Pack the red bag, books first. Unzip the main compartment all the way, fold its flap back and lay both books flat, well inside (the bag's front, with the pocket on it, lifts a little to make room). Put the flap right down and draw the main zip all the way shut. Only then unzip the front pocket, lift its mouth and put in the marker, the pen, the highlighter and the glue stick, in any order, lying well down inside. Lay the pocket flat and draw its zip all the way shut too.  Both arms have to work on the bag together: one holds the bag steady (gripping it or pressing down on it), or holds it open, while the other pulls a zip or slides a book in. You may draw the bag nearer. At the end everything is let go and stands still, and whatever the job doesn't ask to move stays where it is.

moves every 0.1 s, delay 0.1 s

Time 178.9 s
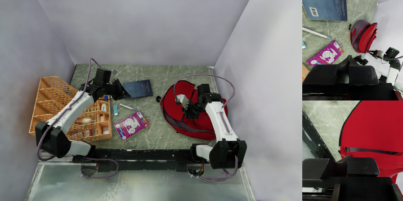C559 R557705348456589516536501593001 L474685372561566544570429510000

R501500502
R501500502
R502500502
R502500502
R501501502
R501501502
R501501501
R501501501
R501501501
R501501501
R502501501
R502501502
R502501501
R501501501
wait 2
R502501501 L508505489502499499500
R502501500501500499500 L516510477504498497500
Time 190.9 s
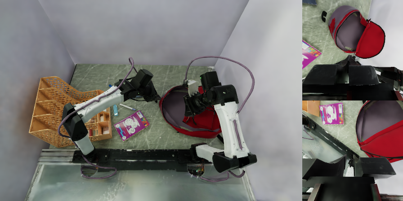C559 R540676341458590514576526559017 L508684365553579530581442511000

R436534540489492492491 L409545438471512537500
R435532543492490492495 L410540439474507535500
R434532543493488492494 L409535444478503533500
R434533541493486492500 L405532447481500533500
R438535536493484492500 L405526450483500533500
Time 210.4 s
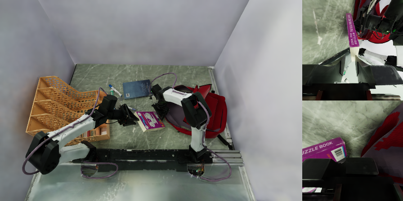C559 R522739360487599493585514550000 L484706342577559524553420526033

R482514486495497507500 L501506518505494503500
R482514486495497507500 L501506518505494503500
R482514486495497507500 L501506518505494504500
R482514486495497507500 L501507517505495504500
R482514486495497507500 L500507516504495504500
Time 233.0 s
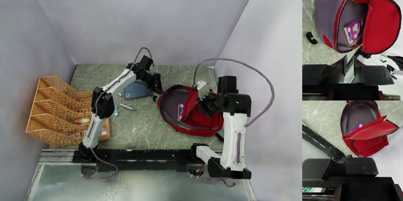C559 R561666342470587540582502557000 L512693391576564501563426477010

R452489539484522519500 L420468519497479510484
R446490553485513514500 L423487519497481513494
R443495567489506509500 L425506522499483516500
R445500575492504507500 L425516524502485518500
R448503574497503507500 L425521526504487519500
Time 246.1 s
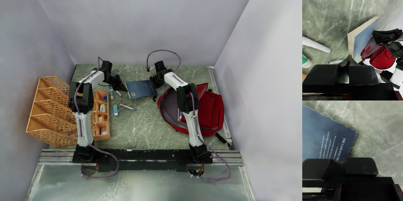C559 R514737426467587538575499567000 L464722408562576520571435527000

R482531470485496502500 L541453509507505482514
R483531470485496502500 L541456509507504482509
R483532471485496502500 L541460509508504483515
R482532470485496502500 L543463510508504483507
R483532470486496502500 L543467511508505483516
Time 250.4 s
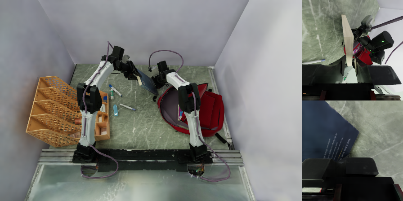C559 R516737426463585537573502568000 L486699415569569523565428523028

R499512492496500499500 L494518501498501503500
R499512492495500499500 L496513503
R499512492495500499500 L497513503
R499512492495500499500 L496512503
R499512492496500499500 L496512503
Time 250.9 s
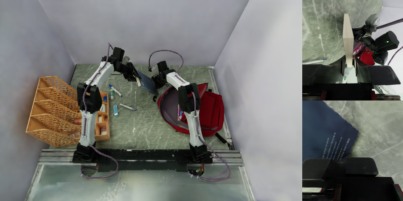C559 R516737426463585537573502568000 L486700415568570522566429523028

R499512492496500499500 L497512503
R499512492495500499500 L499511502
R499512492495500499500 L499507503
R499512492495500499500 L499501503
R499512492496500499500 L500496503
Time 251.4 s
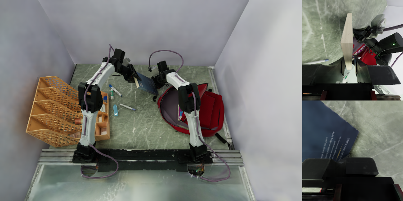C559 R516737426463585537573502568000 L485705414567572519568431524028

R499512492496500499500 L500494503
R499512492496500499500 L500495503
R500512492496500499500 L500495502
R500512492496500499500 L500496501
R500512492496500499500 L500497501
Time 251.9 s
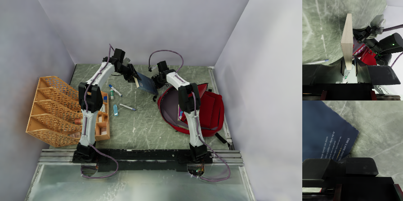C559 R516737426463585536573502568000 L485704415567572520568431524028

R500512492495500499500 L499497501
R500512492495500499500 L500497501
R499512492496500499500 L500497501
R500512492496500499500 L500497501
R500512492496500499500 L500497501
R500512492496500499500 L500497501
R499512492496500499500 L500497501
R500512492495500499500 L500497501
R500512492495500499500 L500498501
R500512492496500499500 L500498501
R500512492496500499500 L500498501
R500512492496500499500 L500498500
R500512492496500499500
R500513492496500499500
R500512492496501499500 L500498499501500499471
R500512492495500499500 L500498499501500499471
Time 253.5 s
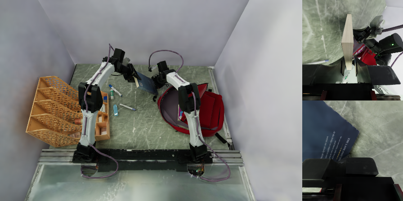C559 R516737426463585537573502568000 L485704415567572520568430523019

R500513492495500499500 L501499499500500499481
R499512492496500499500 L501498499500500499481
R499512492496500499500 L501498499500500499481
R499512492495500499500 L501498499
R499512492495500499500 L501498499
R499512492495500499500 L501498499
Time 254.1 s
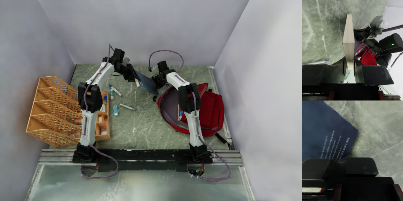C559 R516737426463585537573502568000 L485704415567572520568430523019

R499512492495500499500 L502498499
R499512492496500499500 L502498499
R499512492496500499500 L501498500
R499512492495500499500 L501498500
R499512492495500499500 L501498500
R499512492496500499500 L501498500
R499512492496500499500 L501498500
R499512492495500499500 L501498500
R499512492495500499500 L501498500
R499512492496500499500 L501498500
R499512492496500499500 L501498500
R499512492495500499500
R499512492495500499500 L501498500
R499512492495500499500 L501498500
R499512492496500499500
R499512492496500499500
R499512492495500499500
R499512492495500499500
R499512492496500499500
R499512492496500499500
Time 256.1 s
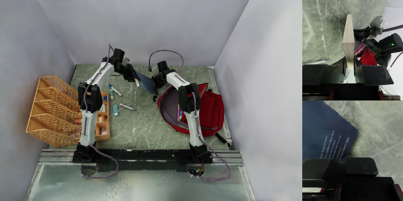C559 R516737426463585537573502568000 L485704415567572520567430524019

R499512492495500499500
R499512492495500499500
R501499492495500499500 L496493498
R503486492496500499500 L490486496
R505473492496500499500 L486479492
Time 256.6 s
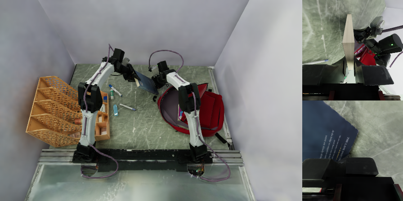C559 R516737425462586535572504569000 L485704415567572520567431525019

R507461494497501499500 L482472489503503500490
R512440492 L481465481504506499490
R515421495505502499500 L480458471506510499490
R519398492510502501500 L484454463507513498490
R522379490514502502500 L488454459507516498490
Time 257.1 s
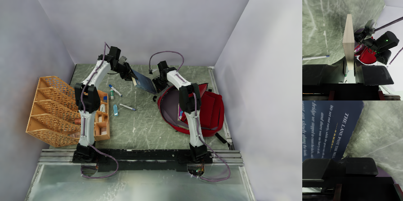C559 R519728412464592519572514568000 L479693410569570519567429520019

R524372485516502502500 L496462458506518497490
R528378479515502502500 L501472459504519496490
R532394468509507501500 L509480461503520494490
R535408458503512500500 L515483462504522493490
R537419448498517500500 L522481462507523491490
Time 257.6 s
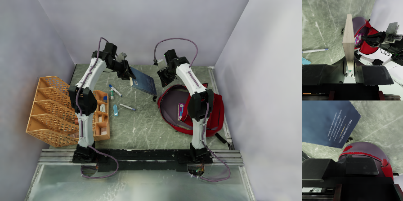C559 R526696399463590523573513568000 L479685402575566511565425507019

R537423441496520501500 L527478462509524488490
R539428436495523502500 L530479461508525487490
R540430433495524503500 L529478461507524487490
R541443430499520503500 L519483470505518491490
R542456428503516503500 L509487478503513494490
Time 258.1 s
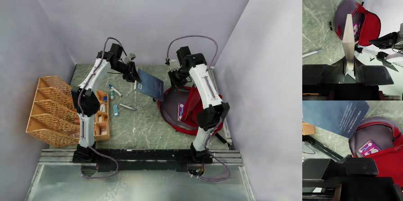C559 R537674373465592517584523549000 L490679393583556498555418485019

R544475424508511501500 L502493484501508496490
R546485425511508500500 L498498488499505498490
R548492439517504497500 L497502490498504499490
R551493453522499495500 L497502490498504499490
R553495477527488488500 L498502490498503499490
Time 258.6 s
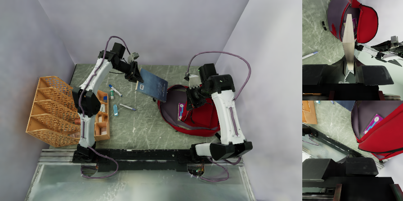C559 R553670340464590526588523541000 L491677390584554495552417480019

R555495495529478482500 L498502492498502499490
R557495510531469475500 L498502495
R560496517532465471500 L499499497
R544494517526471476500 L499495499
R527491515520478481500 L499495499
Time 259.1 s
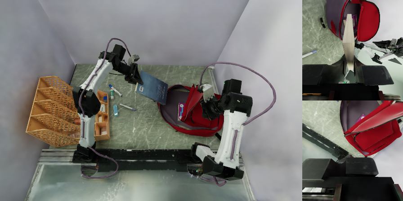C559 R573672336473587542579495561000 L491678389584553492551416480019

R512488514514484487500 L499497500
R509489513511491490500
R508490511509495492500 L500501501
R509490511509498493500 L500503502
R508490510508499494500 L500503502
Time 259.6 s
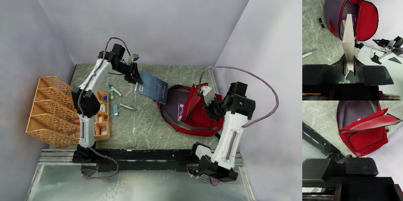C559 R574672338473585545569484571000 L491677388585553493550416480019

R507491508506501495500 L500502502
R506493505504502497500 L500502502
R505494503503502497500 L500502501
R504495501502502498500 L500502501
R503497500 L500502501
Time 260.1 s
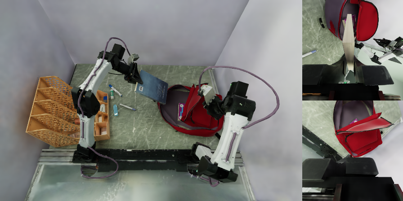C559 R575670339476584549568479570000 L491677388585553493550416480019

R501499499 L500502501
L500502501
L500501501
L500501502
hold
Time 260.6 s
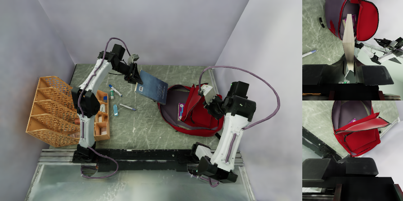C559 R576670339477584550568478570000 L491677388585553492551416480019

hold
hold
L511511499499501502490
L521522497499501504490
L523525497499501504490
L529534495498501506490
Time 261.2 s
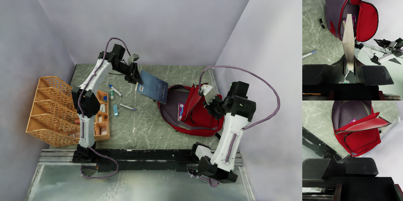C559 R576670339477584550569478569000 L493680388585552492550416481019

L533536494499501508490
L527532499501500507490
L529535500501500506490
L532538501500500505490
L525535503500499505490
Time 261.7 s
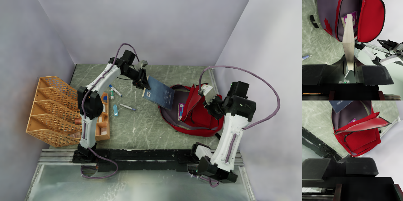C559 R576670339477584550569478569000 L504686383583554488551416480019

L530537503500500504490
L534540502500501503490
L541540500500502500490
L544540498500502498490
L545538497500502496490
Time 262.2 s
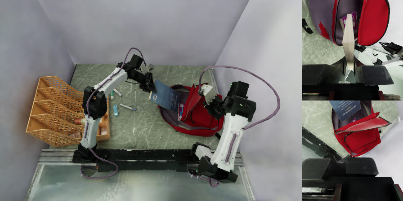C559 R576670339477584550569478569000 L516696381584552484549415480019

L545532498500502495490
L545529500501502493490
L546528499500502493490
L545529497500501492490
L545530495499501492490
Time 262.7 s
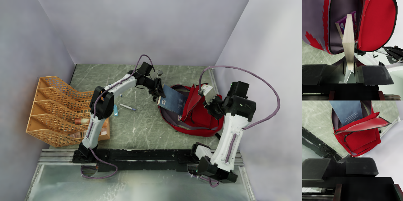C559 R576670339477584550569478569000 L529703380586547483544412480019

L545530493500501492490
L545529494500501492490
L544527495501500493490
L543526496502499494490
L542525497502499495490
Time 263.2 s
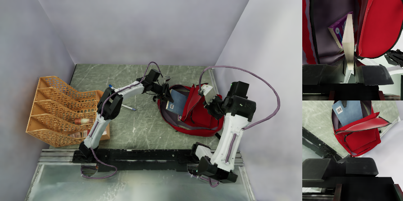C559 R576670339477584550569478569000 L543712376590539479536408484019

L540524499503498496490
L534520502504497497490
L530519504505496498490
L527518505506496499490
L527518506506495499490
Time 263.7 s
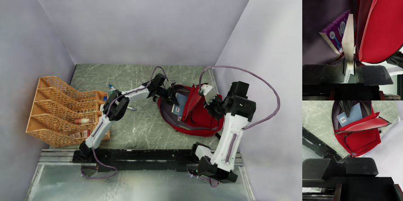C559 R576670339477584550569478569000 L551715374591534476531406485019

L523518507506495500490
L521518507506495500490
L521518507506495501490
L521519507506494501490
L522519506506494501490
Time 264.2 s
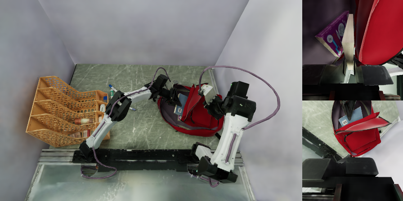C559 R576670339477584550569478569000 L554715373591532475529406485019

L522520506506494501490
L520520507506494502490
L518519508506494502490
L515519508506493502490
L513518508506493502490
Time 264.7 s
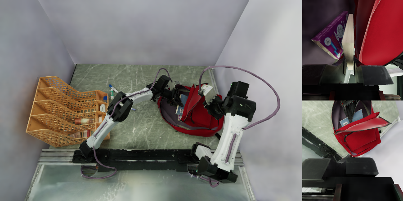C559 R576670339477584550569478569000 L556716373591531474528405485019

L513518508506493502490
L513519508506493502490
L512518509506493503490
L509517509505493503490
L505516510504494504490
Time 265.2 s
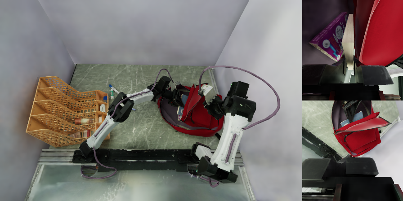C559 R576670339477584550569478569000 L559716372592530475526405483019

L502515510503494505490
L501515510503494505490
L500515510502494505490
L499514510502494505490
L500514509502494505490
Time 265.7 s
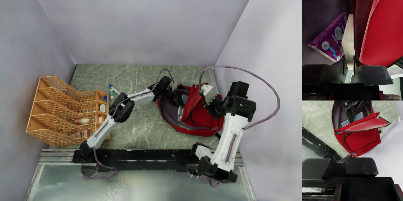C559 R576670339477584550569478569000 L559717372592530475526405482019

L500514509502494505490
L500513509502494504490
L500512508502495504490
L499510506501496503490
L499509506501496503490
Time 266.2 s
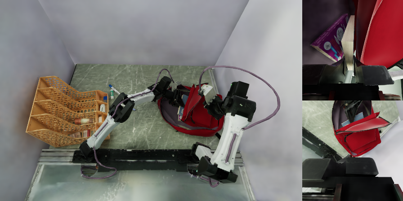C559 R576670339477584550569478569000 L559718372592531477527406482019

L500510505506498504514
L500510505512499504506
L497510505516500506521
L493492494512508504512
L488476493510510504509
L482472491506510506500
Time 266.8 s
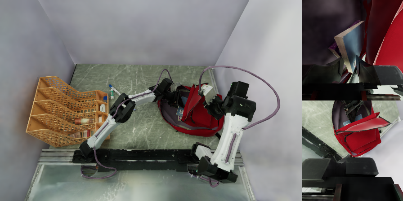C559 R576670339477584550569478569000 L559727377588547490541416465040

L476469490504510507500
L471464490503509507500
L469454490501507505500
L470442489499507501500
L482431489498507494500
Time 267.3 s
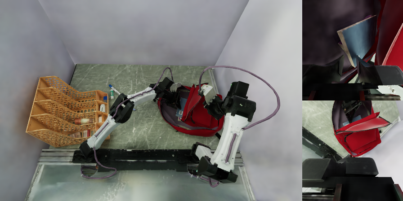C559 R576670339477584550569478569000 L550729378576564494555431453041

L480423490495506489500
L488430489493506487500
L483426488490505485500
L475423488486504486500
L479430484485505486500
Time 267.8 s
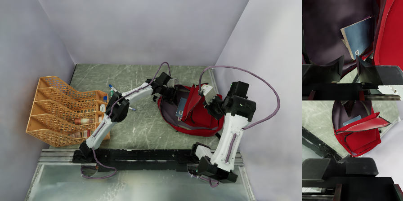C559 R576670339477584550569478569000 L545721381576565498557433453041

L474424484482505485500
L483432480484507485500
L473429477481507487500
L481434475482507486500
L472425477481507487500
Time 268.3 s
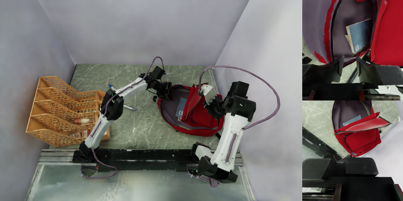C559 R576670339477584550569478569000 L535715384574567496560431460041

L481425479485507485500
L488428478487507484500
L496434476489507483500
L502439474489508482500
L504441474490508482500
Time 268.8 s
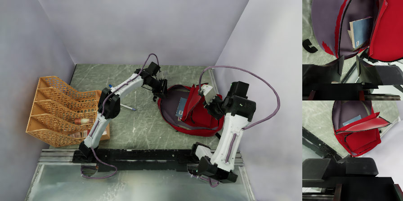C559 R576670339477584550569478569000 L529710385573567493561430465041

L504442475490508482500
L504445476491507483500
L503453478491507485500
L502468481491507488500
L503485484491508491500
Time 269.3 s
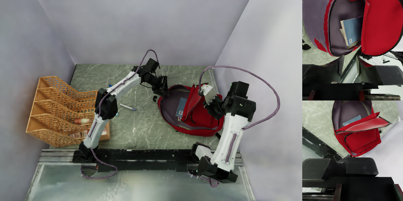C559 R576670339477584550569478569000 L530696382580560492554423465041

L504497486492507493500
L504500488493507495500
L504502490495505496500
L504502494497504497500
L503504497498503498500
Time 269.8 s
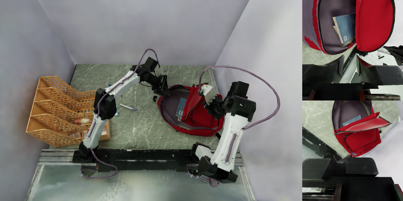C559 R576670339477584550569478569000 L530694379582555485549419467041

L502506499
L502507500
L502508502
L501506502
L501503502
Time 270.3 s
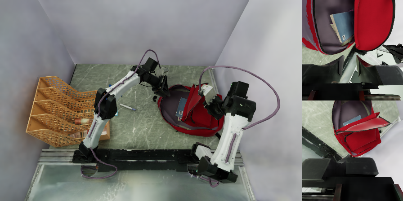C559 R576670339477584550569478569000 L530696379582554482547418469041

hold
hold
hold
L503503499509503501494
L506507497516506501494
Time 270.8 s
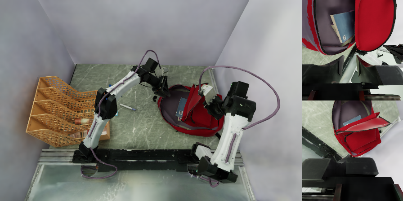C559 R576670339477584550569478569000 L530696379582554483546418466038

L509510495523509502490
L511512494527509502494
L512510492528510504490
L511506494529510505494
L509497498530510505490
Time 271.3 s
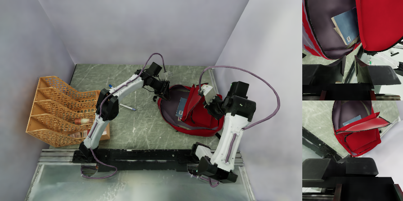C559 R576670339477584550569478569000 L534704376578560485543430444025

L508495500530509505494
L508494501530509505490
L508493501530509506494
L508492501530509506491
L508492501530509506495
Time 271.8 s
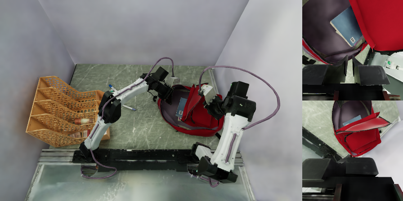C559 R576670339477584550569478569000 L537710373572569492537452420013

L507492502529509507494
L505493504527509508500
L505495504525508507491
L505497505523506506495
L504508504516503506500
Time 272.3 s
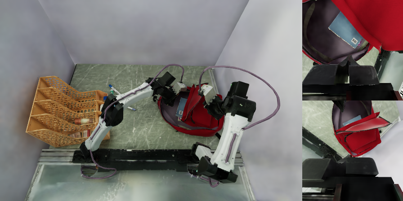C559 R576670339477584550569478569000 L541712372566575501527478406000

L505515504510501506500
L504523504506499505500
L504530504504498504500
L504533505503498503500
L504534505503498502500
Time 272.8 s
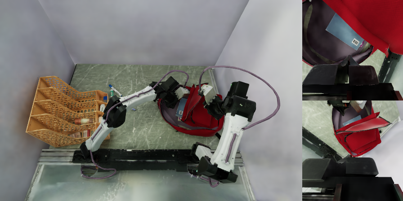C559 R576670339477584550569478569000 L543721371563578504524485404000

L508530505502497500500
L510527504501495499500
L514518503499490496500
L518510503496485493500
L520504503491482491500
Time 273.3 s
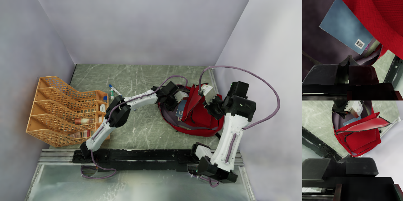C559 R576670339477584550569478569000 L545730372565576506530482406000

L522500503489482489500
L517500502490485492500
L515501499488488492500
L514501497486490491500
L514501496486491491500
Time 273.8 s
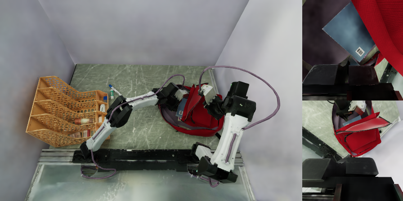C559 R576670339477584550569478569000 L550731373569572508540471413000

L515500497485491489500
L515499498484491489500
L515499498484492488500
L513498498488494491500
L510497498492496493500
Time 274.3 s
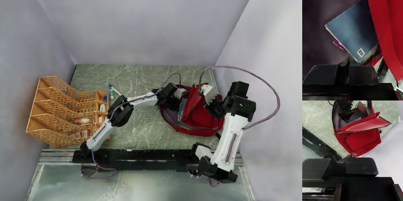C559 R576670339477584550569478569000 L553732372575566504545453424000

L508496498495497495500
L508496497497498496500
L507496497498499496500
L507496498498499496500
L507496498499500497500
